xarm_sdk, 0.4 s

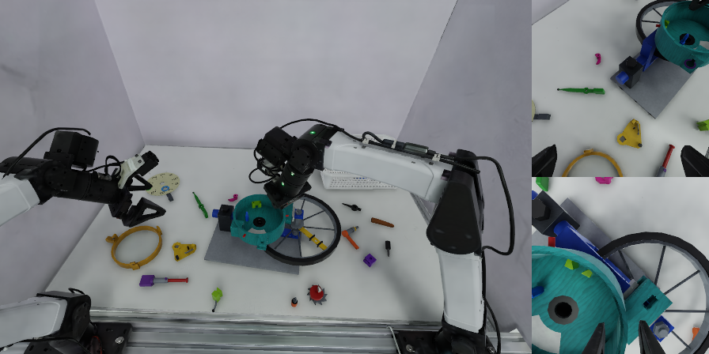R 293 -30 171, 31 17 -93, 60 -80 5, 28. L 250 283 213, 44 -60 -67, -81 -59 0, 95. Camera -174 11 666, 75 0 -66, 2 -100 2
right.set_servo_cartesian([292.6, -29.7, 170.6, 176.8, -20.7, 38.0])
right.set_gripper_position(250)
left.set_servo_cartesian([250.2, 282.7, 213.1, -179.6, -47.7, -54.1])
left.set_gripper_position(845)

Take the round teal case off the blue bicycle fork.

right.set_servo_cartesian([296.4, -25.5, 155.2, 176.7, -20.3, 38.6])
right.set_gripper_position(257)
left.set_servo_cartesian([250.2, 282.7, 213.3, -179.6, -47.9, -54.1])
